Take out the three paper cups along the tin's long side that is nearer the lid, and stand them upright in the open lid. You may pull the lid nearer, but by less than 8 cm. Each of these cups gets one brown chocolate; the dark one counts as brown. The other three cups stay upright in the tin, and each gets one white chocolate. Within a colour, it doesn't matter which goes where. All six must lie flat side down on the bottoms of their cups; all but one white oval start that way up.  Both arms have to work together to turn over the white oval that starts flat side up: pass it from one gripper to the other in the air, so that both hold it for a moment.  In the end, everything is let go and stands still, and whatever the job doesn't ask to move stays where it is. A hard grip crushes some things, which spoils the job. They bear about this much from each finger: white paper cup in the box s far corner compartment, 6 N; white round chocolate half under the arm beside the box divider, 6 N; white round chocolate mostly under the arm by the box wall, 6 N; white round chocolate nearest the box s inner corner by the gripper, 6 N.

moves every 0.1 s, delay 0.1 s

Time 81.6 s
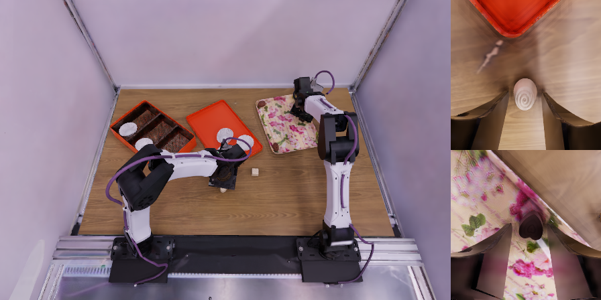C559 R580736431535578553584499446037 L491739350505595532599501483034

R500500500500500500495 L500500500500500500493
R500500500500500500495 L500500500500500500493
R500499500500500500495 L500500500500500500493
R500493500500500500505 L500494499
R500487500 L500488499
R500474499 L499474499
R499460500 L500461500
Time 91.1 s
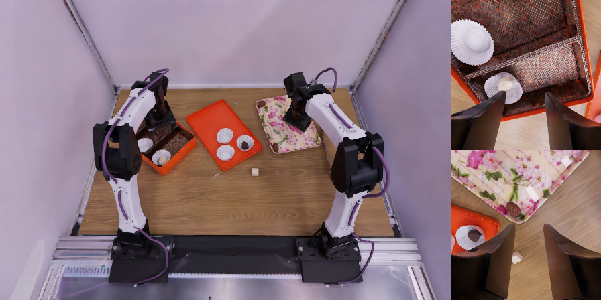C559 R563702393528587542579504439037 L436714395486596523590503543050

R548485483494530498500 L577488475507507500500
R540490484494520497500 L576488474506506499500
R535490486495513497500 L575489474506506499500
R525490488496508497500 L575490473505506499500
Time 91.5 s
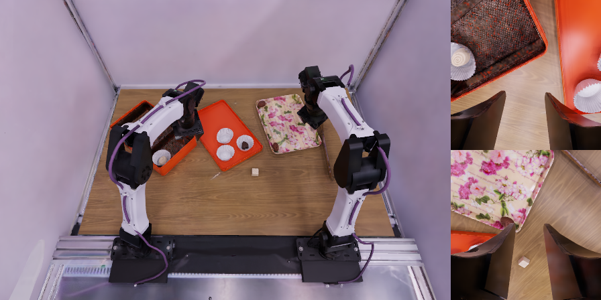C559 R574700392536588531561503421037 L462715387489596527595502530050

R518490491498505497500 L576491472504506499500
R513489492498504497500 L577493474503506499500
R511489493499503497500 L578494475503506500500
R511489494499503497500 L576496473502506500500
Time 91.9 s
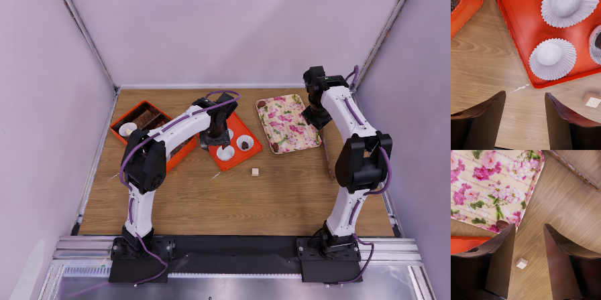C559 R577700391537588528559502419037 L487715378495595530599500517050

R511489494499503497500 L575495471502506501500
R511490495499503497500 L568501473501506501500
R509493495499502498500 L562507475501506501500
R505496496 L541520481501504502500
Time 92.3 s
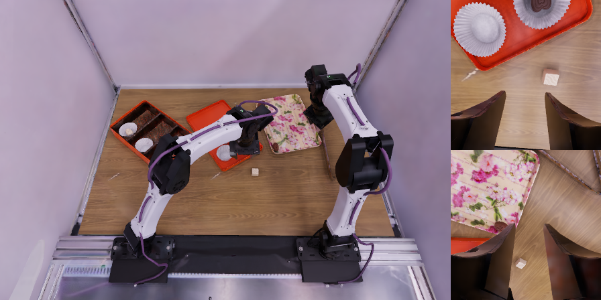C559 R579698390539588527557500418037 L513717370500595532600499504050

R501498498 L524528487501503503500
L510525495
R499498501 L505520500503499500500
R499499502 L502513502503498500500
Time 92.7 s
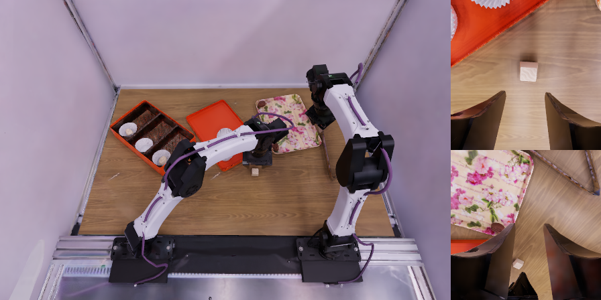C559 R580697389540588525556498417037 L521727365500595530600500498050

R499499501 L501507503503498500500
L502499503503498500500
L501498503503498500500
L499498501502498501500
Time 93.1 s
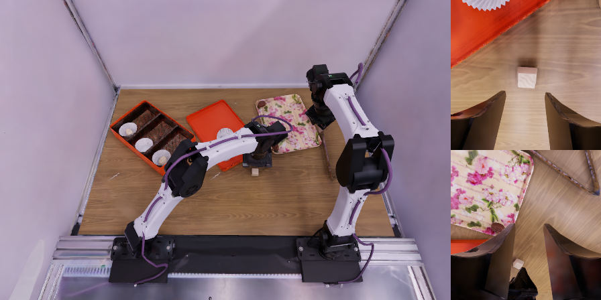C559 R580697389540588525556498417037 L522729365501595531600500498050

L499498501502498501500
L499498500
hold
hold
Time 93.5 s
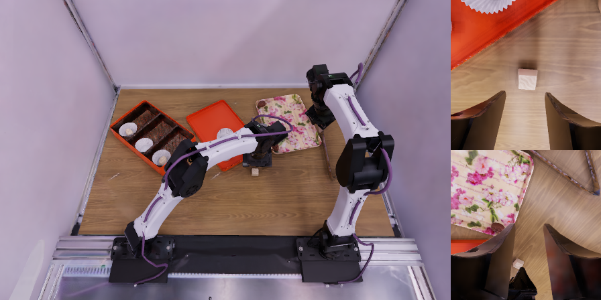C559 R580697389540588526556498417037 L522729366500595532600500499050

L500499498
L500499498
L500499498
L499499498
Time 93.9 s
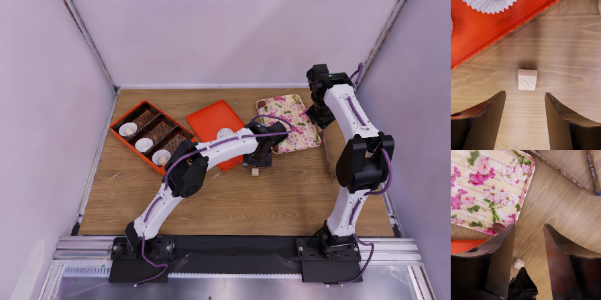C559 R580697389540588526556499417037 L522729366500594533600500500050

hold
R499502499
R499502499
R499502499
R499502499
R499502499
R499502499
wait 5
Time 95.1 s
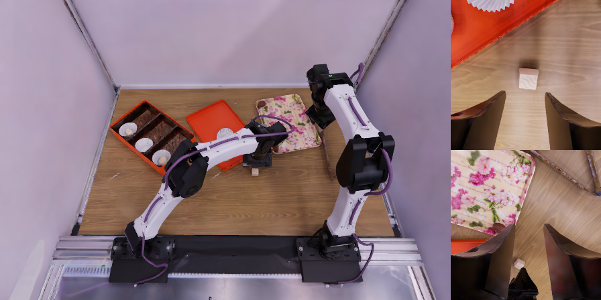C559 R580697389540588526556499417037 L521729365499595532600501500050

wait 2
L501505500500501500500
L501510500500503500500
L502517500500504500500
L503522501500505499500
L506520503501504498500
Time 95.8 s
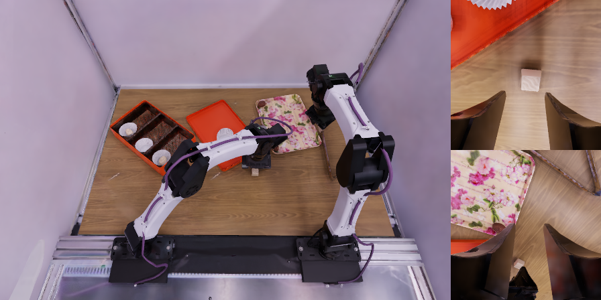C559 R580697389540588526556499417037 L520731365498595532600502500050

L507520503501504498500
L508516503501503498500
L506516503500503498500
L505514502
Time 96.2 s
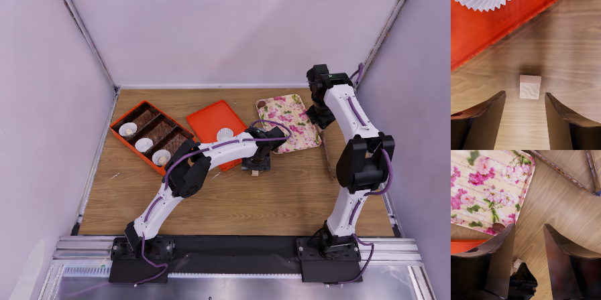C559 R580697389540588526556499417037 L521735365500594533600501498050

L503514501
L503512501
L502512500
L502511500
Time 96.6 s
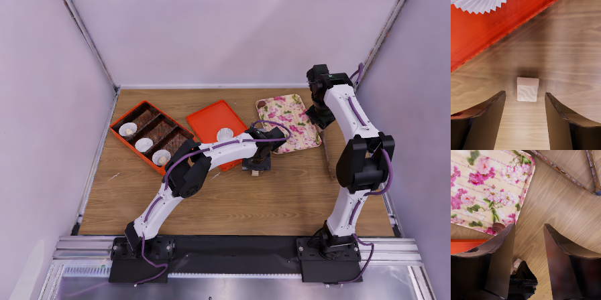C559 R580697389540588526556499417037 L522735366501594533600500498050

L502511500
L501510500
L501508500
L500504500
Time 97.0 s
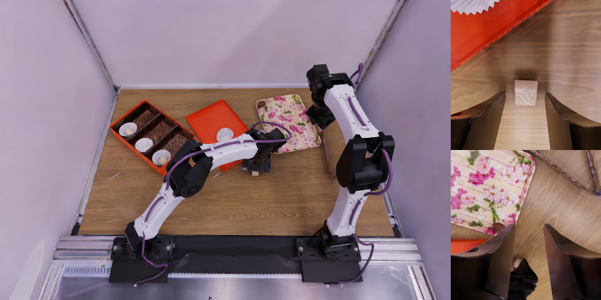C559 R580697389540588526556499417037 L522738365501595532600500496050

hold
hold
L499498501
L499498501
